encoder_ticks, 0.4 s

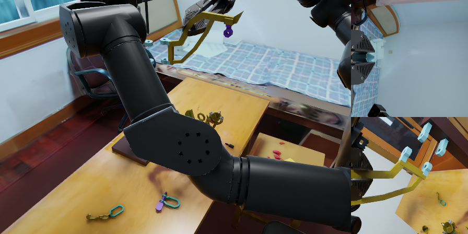R joints -116 -50 80 -97 118 -31 -48, 498 -6 530, 23 87 -44, -89 0 -46, 15. L joints -98 24 -46 -55 58 40 -52, 638 -1 603, 30 -95 -8, -95 -30 0, 17. Camera 149 592 760, 43 -66 -61, -84 -55 0
728,1478,2956,942,3388,1697,1505,15,938,2317,1521,1417,2713,2501,1454,17

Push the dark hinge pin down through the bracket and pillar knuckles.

737,1509,2965,1002,3412,1725,1482,0,938,2317,1521,1417,2713,2503,1455,4
